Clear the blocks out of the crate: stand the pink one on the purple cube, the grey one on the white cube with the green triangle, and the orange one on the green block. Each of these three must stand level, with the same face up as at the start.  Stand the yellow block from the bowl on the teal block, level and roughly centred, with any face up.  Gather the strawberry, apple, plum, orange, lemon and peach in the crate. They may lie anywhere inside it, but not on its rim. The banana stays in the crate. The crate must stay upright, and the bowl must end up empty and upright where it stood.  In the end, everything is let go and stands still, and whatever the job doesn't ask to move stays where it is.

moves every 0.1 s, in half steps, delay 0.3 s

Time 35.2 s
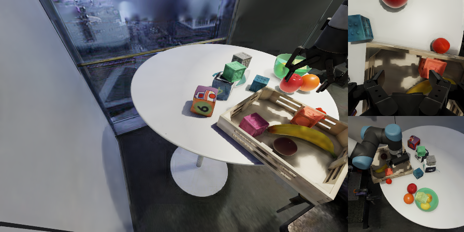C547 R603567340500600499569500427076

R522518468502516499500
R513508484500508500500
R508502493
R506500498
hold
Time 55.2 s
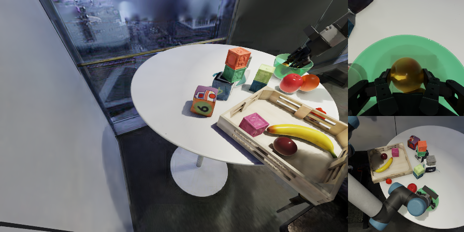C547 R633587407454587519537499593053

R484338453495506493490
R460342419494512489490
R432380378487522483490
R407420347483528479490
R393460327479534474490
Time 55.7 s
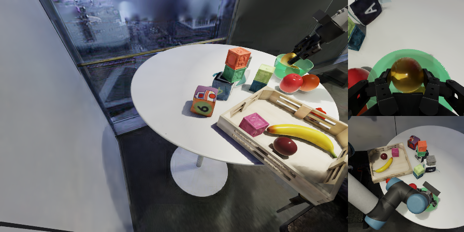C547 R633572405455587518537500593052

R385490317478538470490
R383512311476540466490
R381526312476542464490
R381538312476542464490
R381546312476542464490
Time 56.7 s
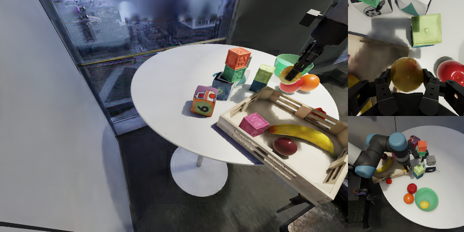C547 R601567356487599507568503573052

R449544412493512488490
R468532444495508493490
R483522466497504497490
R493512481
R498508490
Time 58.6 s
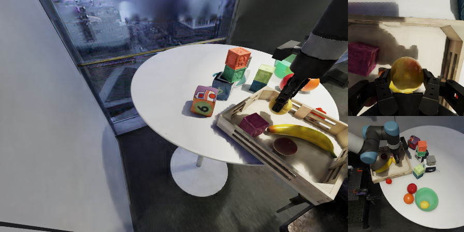C547 R586577332500600499578501563052

R500544500
R500532500
R500522500
R501514497499500498518
R501508497499500498518
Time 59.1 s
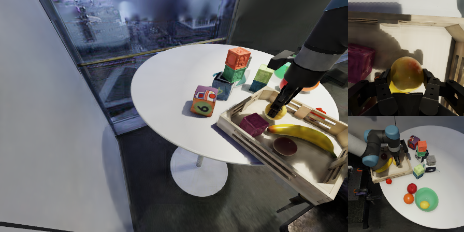C547 R586584332500600500578500563052

R501478497499500498518
R502450499500500500518
R518410525498490494516
R534380551498478490500
R562380594495460481500
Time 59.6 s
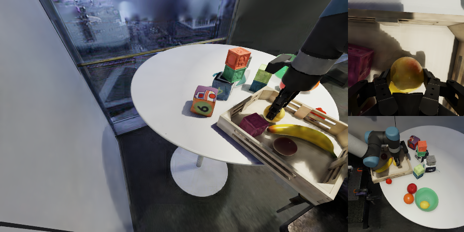C547 R586586332500600499578500563061

R588390629493444475500
R607410656490430468500
R620430675486418464500
R629448682484410459500
R634462689484406457500
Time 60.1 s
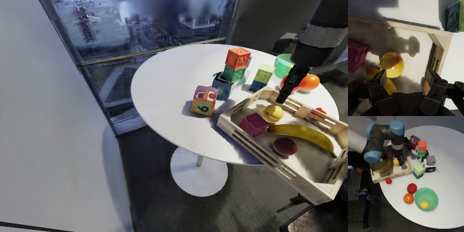C547 R592572341507600498568497573070

R637474690483404455500
R637482692483404455500
R637492692484408457500
R637500692484412459500
R626510673486426464500
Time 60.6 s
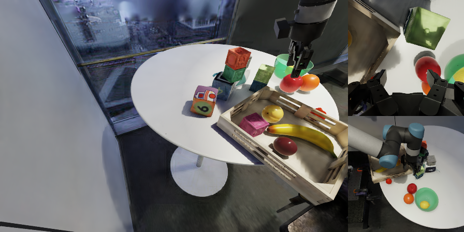C547 R610565368529596499526493596070

R616516653489440470500
R591522615492456479500
R573524584494470485500
R548518554496482491500
R532510533498490494500
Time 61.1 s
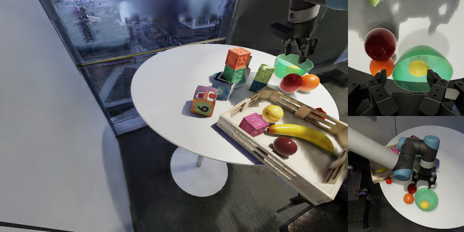C547 R628567395545589508483500599070

R520502518
R512498510
R508494505
R508494503
R506494504
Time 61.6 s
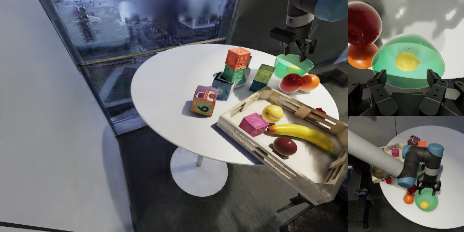C547 R635570403549587511473503596070

R505494502
R503496501
hold
hold
hold
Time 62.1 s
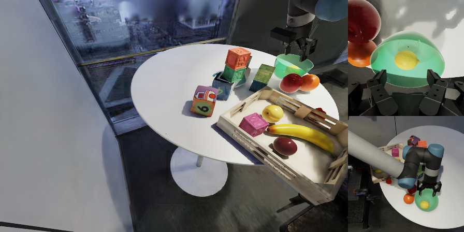C547 R636570403549586511472503596070

hold
R507516502
R517536504498502501500
R535568508
R551598511496502500500
R553604510
R552602508
R543586505
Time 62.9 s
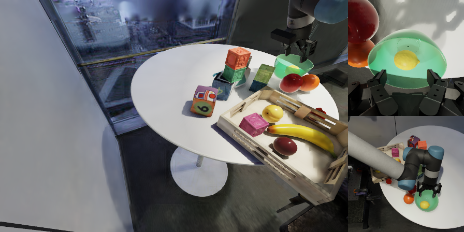C547 R638572404549586511473503596070

R534570504
R524550502
R515536499
R508524499498500501493
R503516497498500501493
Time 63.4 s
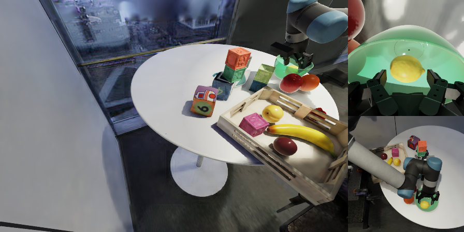C547 R645585406549586510474504596070

R501512497498500501460
R501508497498500501460
R499504498500500500460
R499500498500500500460
R491470493498500501460
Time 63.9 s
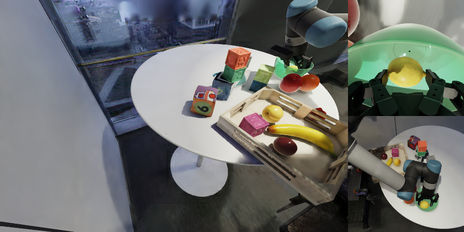C547 R646587406549586510474504596064

R486444490498500501460
R473400485499500503460
R459362483
R439348453500498511490
R421346421498498516490
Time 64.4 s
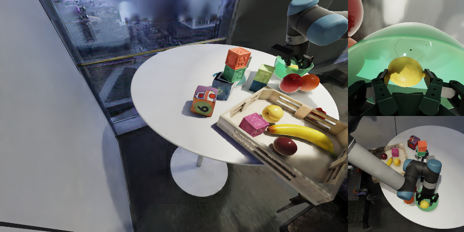C547 R646585405549587509474505596060

R405368384497498525490
R394390356496498529490
R386420336494498534490
R382440325493498537490
R381464316493498539490
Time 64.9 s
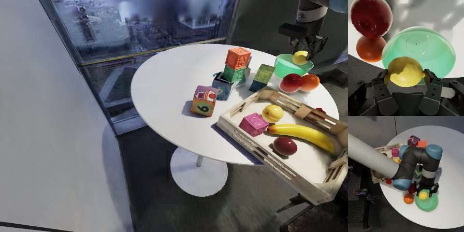C547 R638565397544589508473505596060

R379480313492498541490
R381502312492500541490
R383520311492500541490
R388548318493500537490
R393570325494498534490
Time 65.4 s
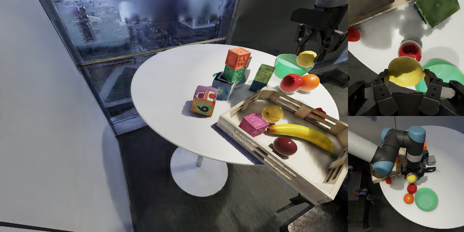C547 R621557372526596505472503596060

R413588356494498530490
R431600385497498525490
R454590423498498518490
R471578451499500513490
R481554473498500507490
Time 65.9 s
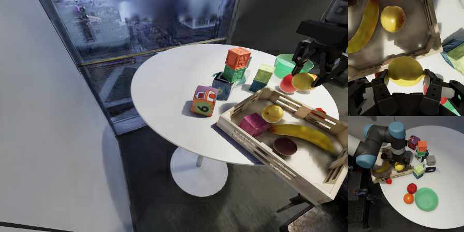C547 R605565346507600501471501596059

R490534485
R492520490
R495510493
R496504495
R497502497
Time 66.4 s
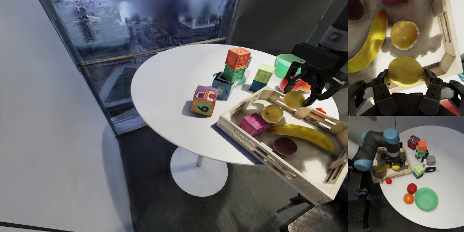C547 R601576338501600500471500596059

R497500497
hold
hold
hold
hold
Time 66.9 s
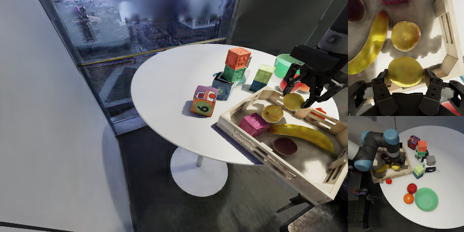C547 R600577338501600500471501596059

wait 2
R506518504
R512538508
R512552508
R509558507
R508554505
R505546502
R505534502
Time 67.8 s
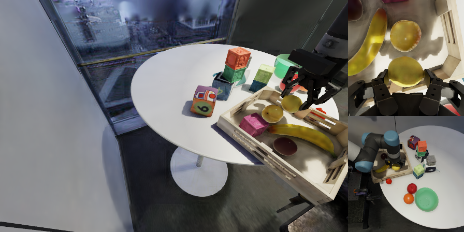C547 R601580338501600500471500596059

R503522501
R503514501501500502517
R503506501501500502517
R503482501500500500517
R503460501500500500517
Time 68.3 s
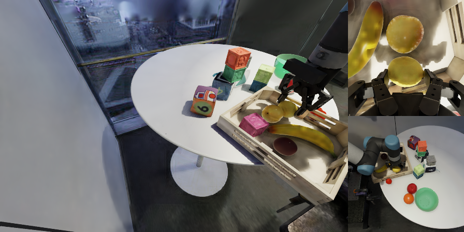C547 R601586338501600500471500596059

R466442485500498500518
R430432467500496500500
R388430448500492500500
R359432434500488500500
R341440426502486499500
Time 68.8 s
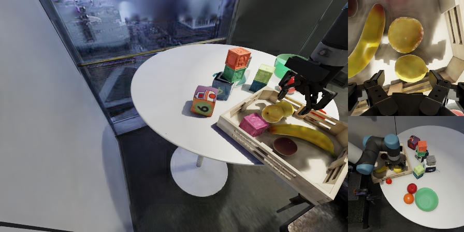C547 R600583338500600500470500596076

R331446421502484499500
R346462426502486499500
R364476434502488499500
R398496451500492500500
R427512466
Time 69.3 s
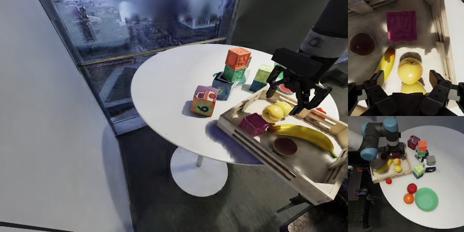C547 R580574328500600500465500594078

R455514478
R474512488
R485506495
R491502499
R494500502
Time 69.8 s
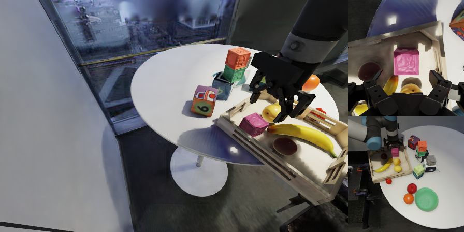C547 R566574321500600500461500592078

R496498501
hold
hold
hold
hold
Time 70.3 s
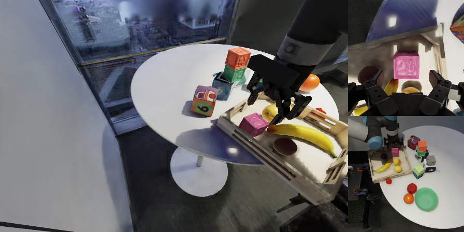C547 R564574321500600500461500592078

hold
R502524499
R502548499
R502572499
R501590497
R503584497
R503574497
R503554497500500500490
R503536497500500500490
R503522497500500500479
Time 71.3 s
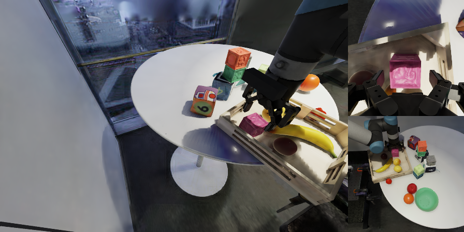C547 R564583321500600500461500592078

R503512497500500500479
R503506497500500500460
R501502497500500500460
R502496499500500500460
R502492499500500500460
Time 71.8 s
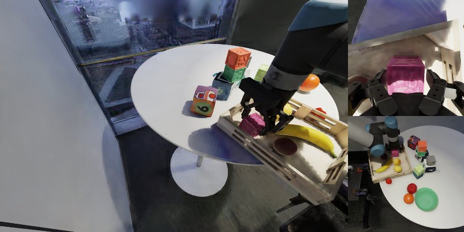C547 R564589321500600500461500592064

R500470500500500500460
R500448500500502500460
R492406507500516500460
R482368515500528500460
R455348539500548500490
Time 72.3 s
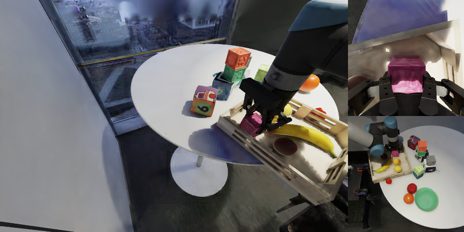C547 R564588320500600500461500592042

R430338557500562500490
R400356579500574500490
R377378598500582500490
R360416611500582500490
R349448620500582500490
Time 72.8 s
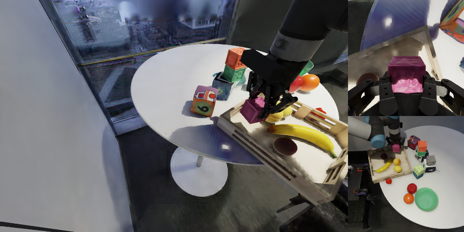C547 R560571324500600500477500597042

R360478609500568500490
R374500597500556500490
R406514572500540500490
R430522552500528500490
R456518532500516500490
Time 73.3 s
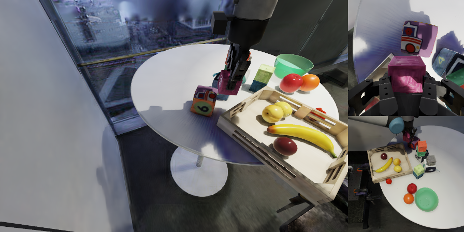C547 R540560340500600500518500598042

R473510519500510500490
R485504510
R491498505
R494496502
R496496501
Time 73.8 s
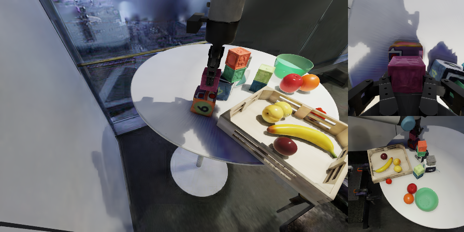C547 R530563348500600500532500595042

R497496499
R497496499
hold
hold
hold
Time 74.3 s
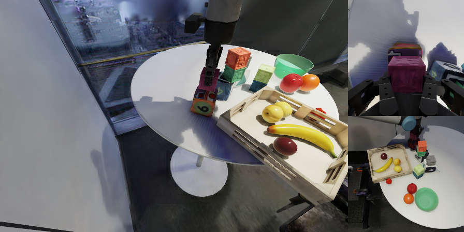C547 R529563349500600500533500594042

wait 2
R502516499
R502532499500498500490
R502538499
R502542499
R502534499
R500526500
R500518500500498500534
R502510499500498500534
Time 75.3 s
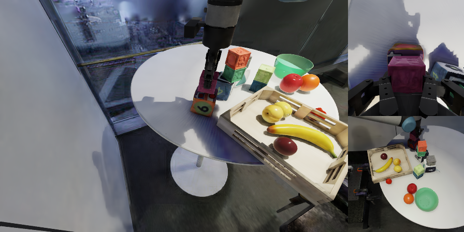C547 R529566349500600500532500595042

R502506499500498500534
R502502499500500500534
R502476499500500500530
R502450499500500500515
R534416494500492500500
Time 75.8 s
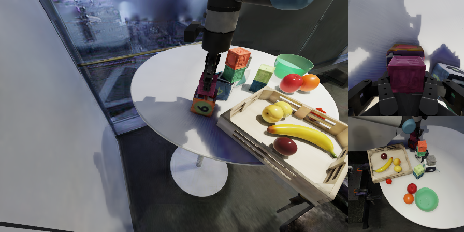C547 R529568349500600500532500595053

R565386490500482500500
R618400483500470500490
R660422477500462500490
R693458472500452500490
R711488469500446500490
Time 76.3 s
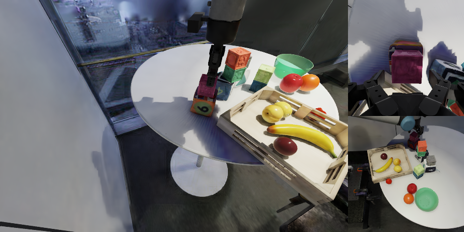C547 R532560348500600500528500596076

R716514467501440502500
R720530465501438502500
R720542465503436501500
R718550466503434501500
R718558464502434499500
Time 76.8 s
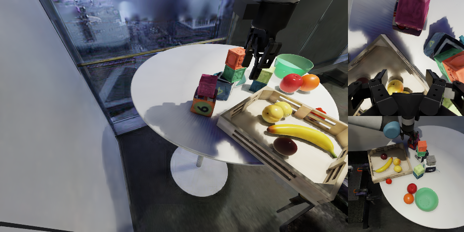C547 R560555344500600499503501600066

R716562465502436499500
R714568466500440500500
R714572466500444500500
R692568470500452500500
R671562471500462500500
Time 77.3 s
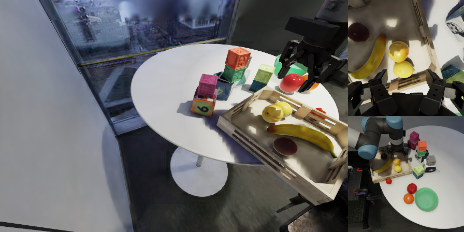C547 R592563339500600500469500595066

R633550477502472499500
R602540482502482499500
R567526490502488499500
R541514495500494500500
R523506498
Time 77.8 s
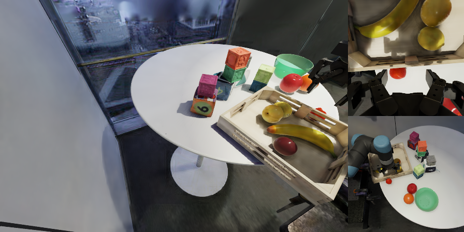C547 R619573334500600500447500585066

R513502499
R509500501
R506500500
R504498500
hold
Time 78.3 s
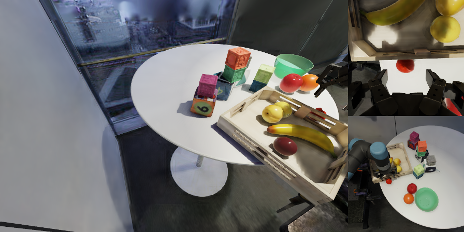C547 R625575333500600500444500583066

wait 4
R499524498
R499548498
R499572498
R499590498
R499584498
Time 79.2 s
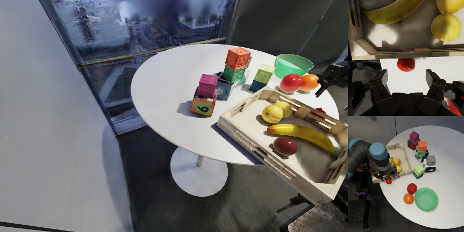C547 R626576333500600500444500583066

R499574498
R499554498500500500490
R497536499500500500490
R497522499500500500479
R497512499500500500479
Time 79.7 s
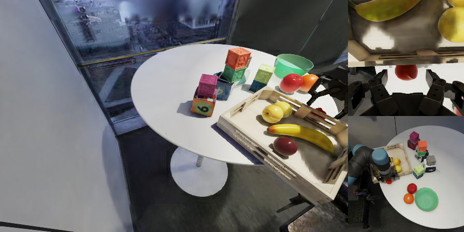C547 R626587333500600500444500583066

R499506498500500500460
R499502498500500500460
R499498498500500500460
R497494499500500500460
R510468503500500500460
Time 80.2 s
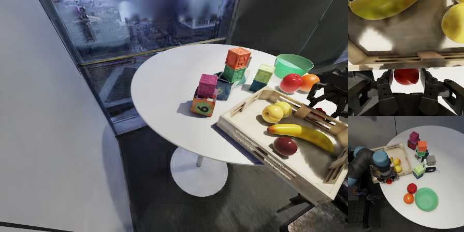C547 R626590333500600500445500583047

R523448509500500500460
R546412519500500500461
R565382529
R533378507
R494382483
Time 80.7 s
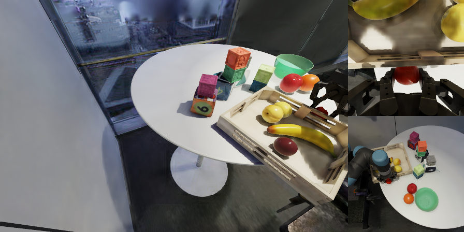C547 R627587333500600500445500583039

R438420451
R397458426
R387496423
R393524427
R422538446
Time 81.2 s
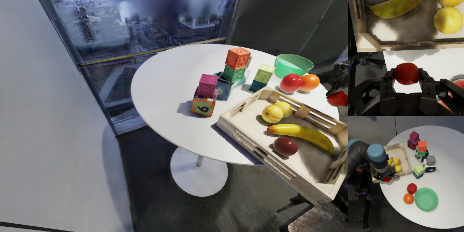C547 R629572333500600500445500583039

R450544465
R473534480
R486522490
R494512496
R497506497
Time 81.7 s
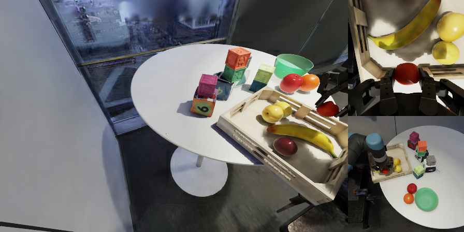C547 R615575323500600500445500583039

hold
hold
hold
hold
hold
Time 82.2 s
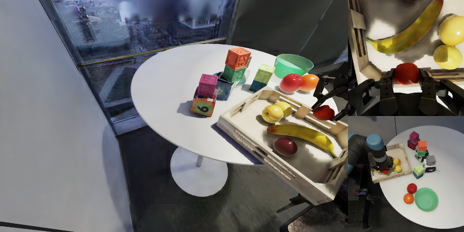C547 R614577323500600500445500583039

hold
R500516500
R500532500
R500542500
R500548500
R500544500
R500538500
R500526500
R500518500
R500510500500498500517
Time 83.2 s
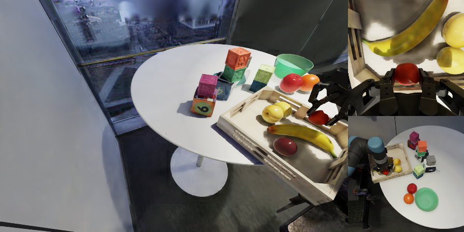C547 R614583322500600500445500583039

R500504500500498500517
R501478502500498500517
R501452502500500500517
R508418531500500500540
R513392563500500500531
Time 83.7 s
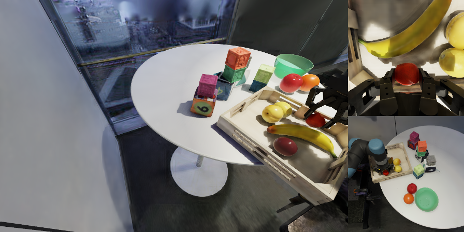C547 R614585322500600500444500583039

R525398610502500499529
R535410649502500499529
R542436679502500499518
R548458698
R551480707
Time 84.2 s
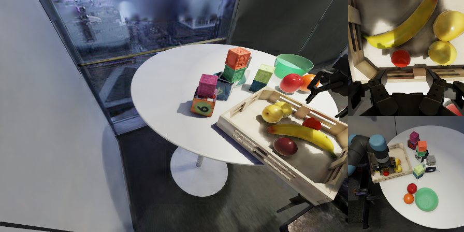C547 R615575329500600500444500583074

R553496711
R548510689
R544520667
R534524628
R527528594
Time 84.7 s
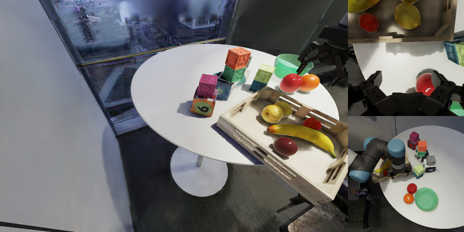C547 R621569357500600500444500583085

R519522561
R514514537
R510508522
R507502512
R505500509
